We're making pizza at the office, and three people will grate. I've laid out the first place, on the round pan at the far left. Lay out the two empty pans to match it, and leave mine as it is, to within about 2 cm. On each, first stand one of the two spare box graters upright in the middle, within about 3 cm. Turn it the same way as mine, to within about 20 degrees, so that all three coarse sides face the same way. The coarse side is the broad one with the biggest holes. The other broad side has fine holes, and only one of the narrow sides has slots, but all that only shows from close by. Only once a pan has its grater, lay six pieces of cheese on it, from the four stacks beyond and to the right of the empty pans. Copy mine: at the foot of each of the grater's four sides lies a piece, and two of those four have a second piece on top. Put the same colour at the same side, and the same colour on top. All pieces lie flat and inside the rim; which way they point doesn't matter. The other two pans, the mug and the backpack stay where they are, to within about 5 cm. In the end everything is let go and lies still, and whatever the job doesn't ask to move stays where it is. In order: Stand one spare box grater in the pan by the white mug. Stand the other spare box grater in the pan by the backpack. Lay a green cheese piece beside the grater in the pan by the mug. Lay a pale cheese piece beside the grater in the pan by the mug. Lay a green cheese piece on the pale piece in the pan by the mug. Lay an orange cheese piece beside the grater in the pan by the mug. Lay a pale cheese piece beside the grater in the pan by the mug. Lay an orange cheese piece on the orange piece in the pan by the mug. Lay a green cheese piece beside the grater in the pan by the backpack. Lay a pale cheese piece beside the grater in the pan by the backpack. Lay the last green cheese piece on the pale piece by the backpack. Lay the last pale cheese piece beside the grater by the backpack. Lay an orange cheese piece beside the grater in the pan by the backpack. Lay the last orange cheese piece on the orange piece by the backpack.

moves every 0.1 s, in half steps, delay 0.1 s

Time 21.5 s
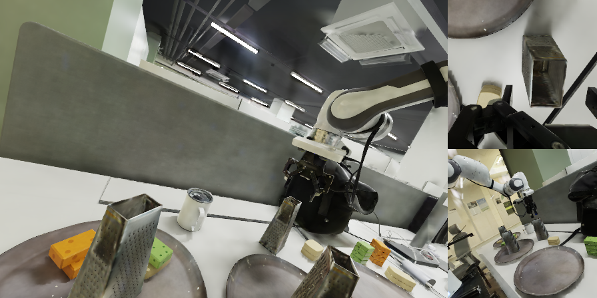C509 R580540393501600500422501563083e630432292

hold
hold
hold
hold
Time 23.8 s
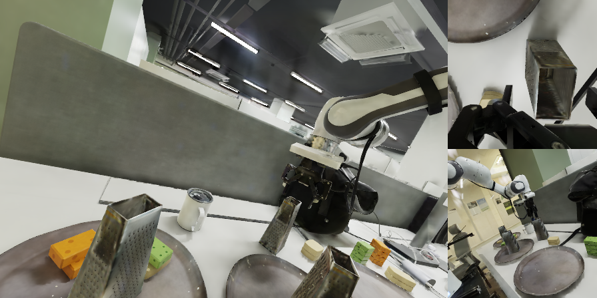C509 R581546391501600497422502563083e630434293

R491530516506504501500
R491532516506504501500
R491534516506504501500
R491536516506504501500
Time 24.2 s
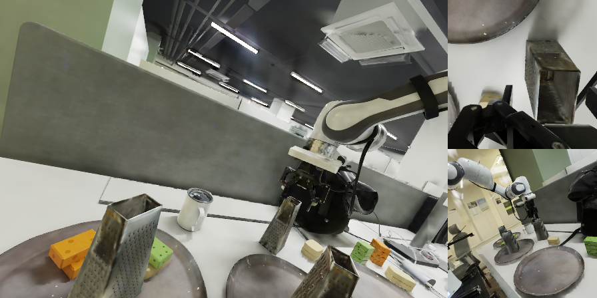C509 R581548391500600497422502563083e630435294

R491530516506504501500
R491524516506504501500
R490520514504504499500
R490516514
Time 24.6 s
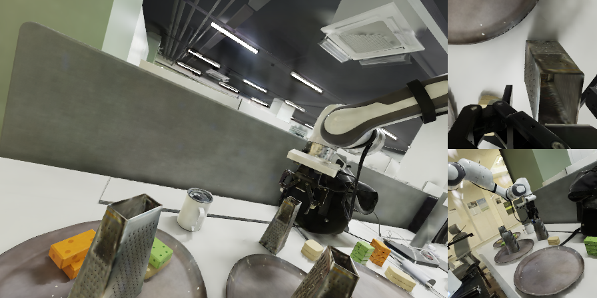C509 R581551391500600498422502563083e630436295

R490516514
R490514514
R490514514506504499500
R492510514
R496506511
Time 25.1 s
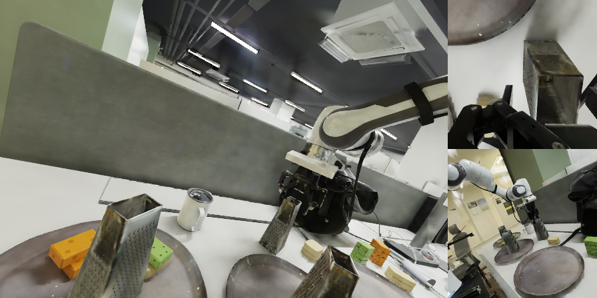C509 R580552392500600498423501563083e629437295

R500500508
R503498506
R505496505
R504498501
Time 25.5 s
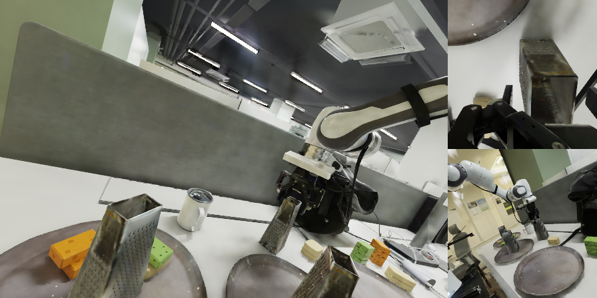C509 R579553393500600500424500564083e629438295

hold
hold
hold
hold
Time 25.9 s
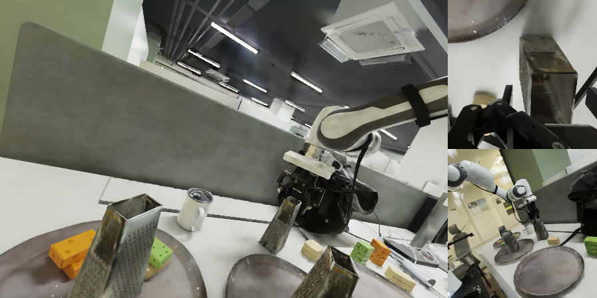C509 R579552393500600500423500564083e629438295

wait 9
R502500498498500500460
R502500498498500500460
R502500498498500500460
R502500498498500500460
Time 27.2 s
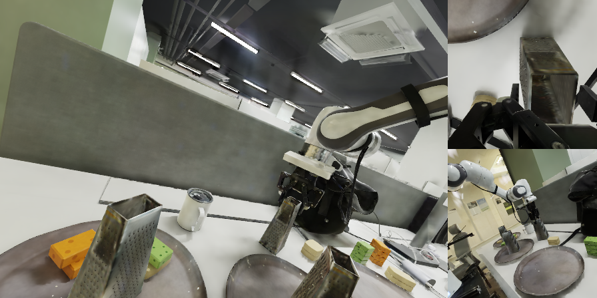C509 R579553393501600500423500564069e629438295

R502500498498500500460
R502500498498500500460
R502488498498500500460
R500474498498500500460
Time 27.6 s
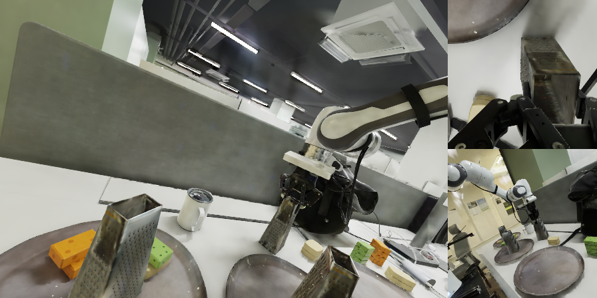C509 R580553393501600500423500564046e629437295

R500444500500500500460
R500416500
R498420502
R500434500
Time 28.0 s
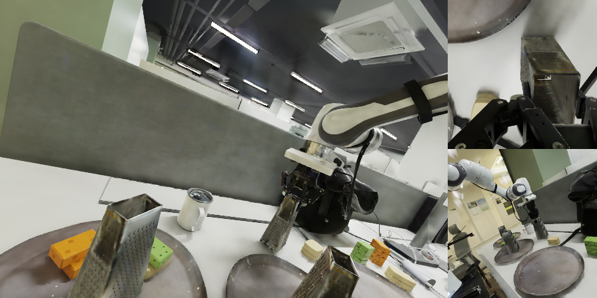C509 R580549393501600499423501564046e629437295

R500458498
R500478498
R498486498
R498486498
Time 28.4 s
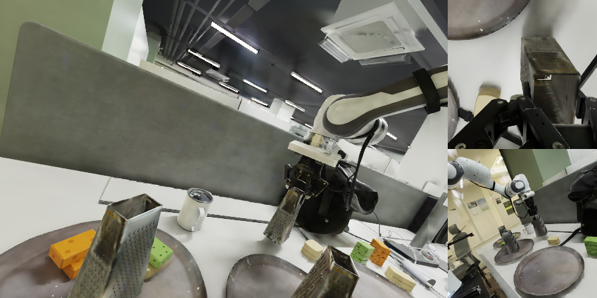C509 R580544393501600500423501564046e630434293

R498486498
R498488498
R497490496
R497494496
R499498496
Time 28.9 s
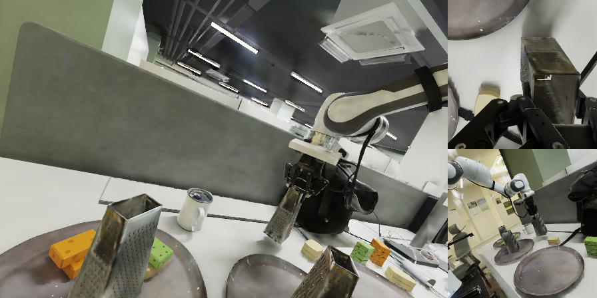C509 R580542393501600500424501565046e630434293

hold
hold
hold
hold
hold
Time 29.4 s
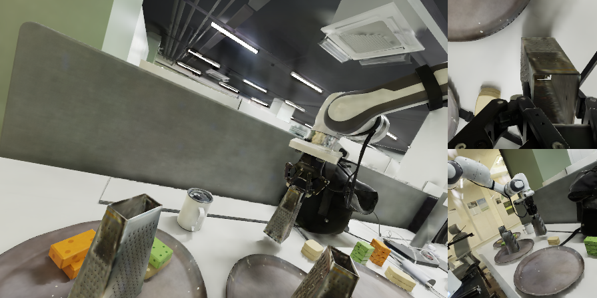C509 R579542393500600500424501565046e630433292

hold
hold
hold
R515490493
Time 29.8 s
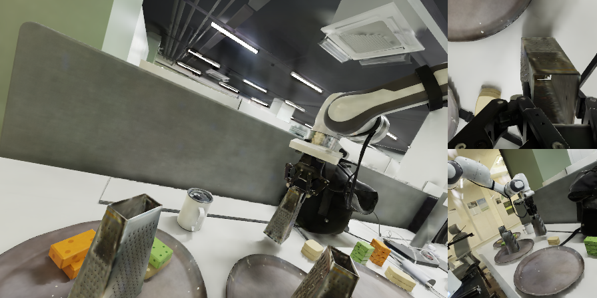C509 R580542393501600500423501564046e630433292

R528482485
R550472472500498502490
R566464461
R560468464502496502490
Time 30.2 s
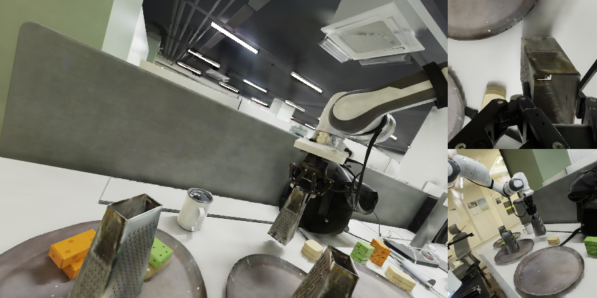C509 R583540391501600499423501564046e631430290

R566470461502494502490
R568474459504492501490
R571476456504492501490
R579480457505492503490
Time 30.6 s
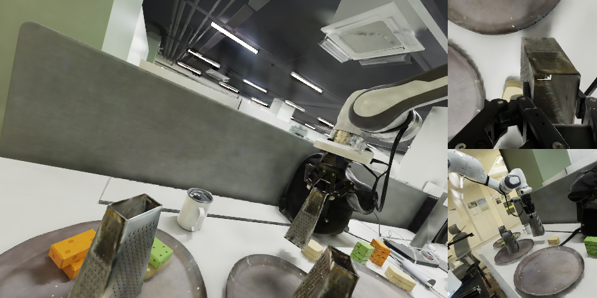C509 R594535385501600498421502562046e636423284

R584482458505490503490
R586484459505490503490
R588488461506490501490
R587492465506490501490
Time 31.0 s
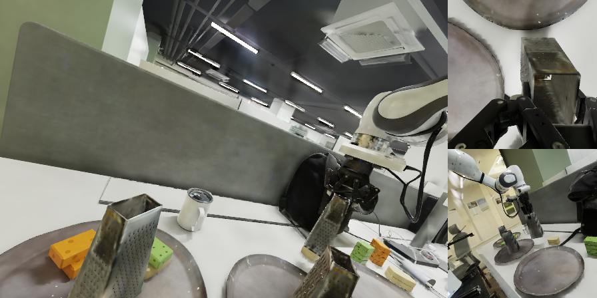C509 R605533379501600497419502559046e640418278

R585494468506490501490
R586498470507490503490
R587502474507490503490
R587504475506490501490
